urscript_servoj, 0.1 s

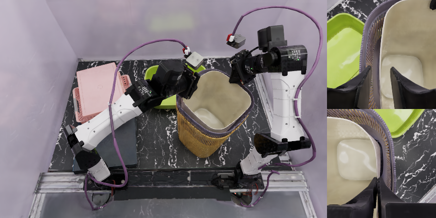R joints 5 95 135 -95 -24 -26, 295 -221 365, 48 45 -75, 64 -77 -4, 2. L joints -56 94 106 -36 -7 -4, 282 -75 353, 62 -68 -40, -73 -68 2, 30. Camera -181 25 951, 51 1 -86, -1 -100 -2
servoj([0.0893, 1.6602, 2.3502, -1.6503, -0.4194, -0.4487]) # right
rq_move(250) # right
servoj([-0.9695, 1.6435, 1.8470, -0.6206, -0.1270, -0.0777]) # left
rq_move(172) # left

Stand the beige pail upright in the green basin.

rq_move(255) # right
servoj([-0.9744, 1.6304, 1.8336, -0.6046, -0.1412, -0.0575]) # left
rq_move(173) # left
